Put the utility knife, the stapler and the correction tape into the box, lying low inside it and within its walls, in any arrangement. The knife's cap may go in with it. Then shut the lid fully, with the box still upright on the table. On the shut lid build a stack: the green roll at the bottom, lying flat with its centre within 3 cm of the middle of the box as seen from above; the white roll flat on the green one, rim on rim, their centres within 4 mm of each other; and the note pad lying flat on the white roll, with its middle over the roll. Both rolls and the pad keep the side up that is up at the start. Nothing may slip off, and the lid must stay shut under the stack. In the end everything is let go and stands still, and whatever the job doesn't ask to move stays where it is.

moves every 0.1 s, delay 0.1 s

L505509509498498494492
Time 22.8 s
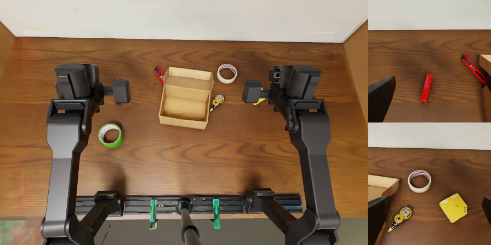C569 R568647338499562578600499502086 L443647336499562578600500501087

L511518517497496487492
L519532530493491477486
L525541539490487471487
L527546544488485469482
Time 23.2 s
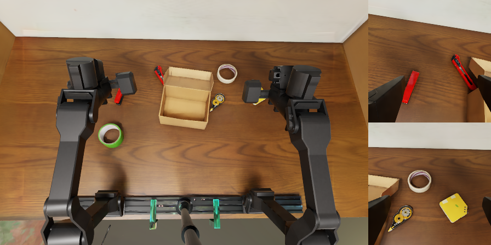C569 R568647338499562578600499502086 L448656344507567574597479511065

L527546544487484470490
L527546544486482471480
L527546544484481471491
L528546544483480472479
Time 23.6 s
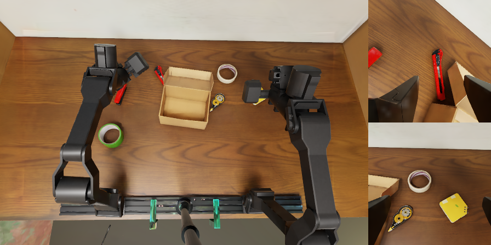C569 R568647338499562578600499502086 L459676362519575563575447540036

L528546544482479473492
L527545543481478476481
L526544542481478477493
L519533532485483483492
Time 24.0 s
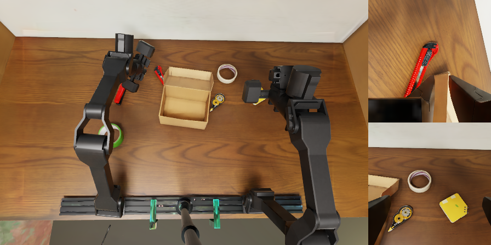C569 R568647338499562578600499502086 L470695379530581551537441572008

L513523523489488488500
L506509511495494494500
L503502504499498498506
L501499500500500500505
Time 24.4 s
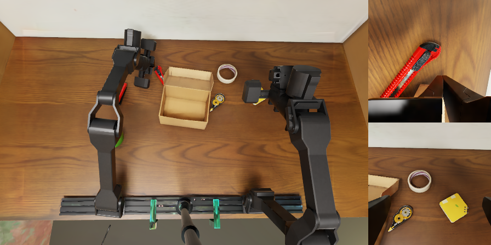C569 R568647338499562578600499502086 L474704387535583544517448584000

L501499500500500500505
L501499501501500500505
L500499501501500500505
L500500500500500500505
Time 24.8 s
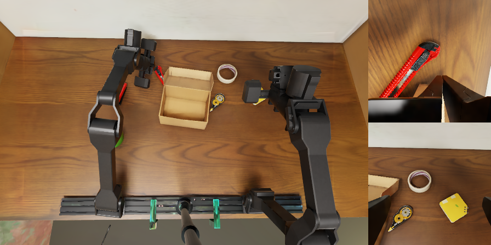C569 R568647338499562578600499502086 L475704387535582545518447583001

L500500499500500500505
L500499500500500500505
L500500500500500500505
L500500501500500500505
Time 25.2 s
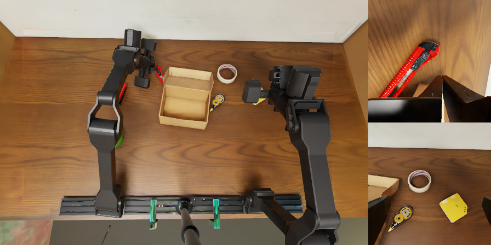C569 R568647338499562578600499502086 L475704387535582545518447583001

L500501500500500500505
L500499500500500500505
L500501499500500500505
L509510506500500500505
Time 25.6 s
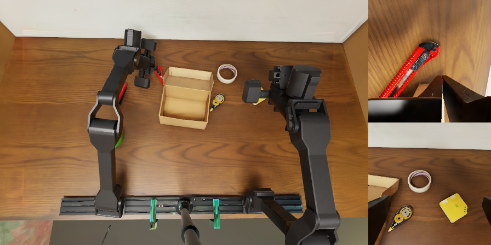C569 R568647338499562578600499502086 L475704387535582545518448583001

L519521511500501500505
L525528515500501500505
L525531517500501500505
L518525515500501500505
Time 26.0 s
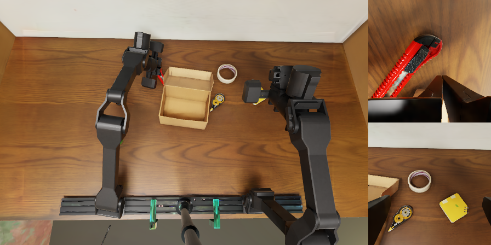C569 R568647338499562578600499502086 L482713391535582544519448583001

L510519511500500500505
L504509505500500500505
L501502502500500500505
L500499501500500500505
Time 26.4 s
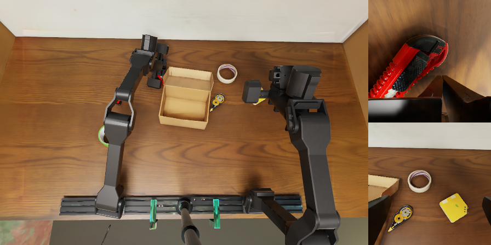C569 R568647338499562578600499502086 L486719395535583544519448583001

L500500500500500500505
L500500500500500500505
L500500500500500500505
L500500500500500500505
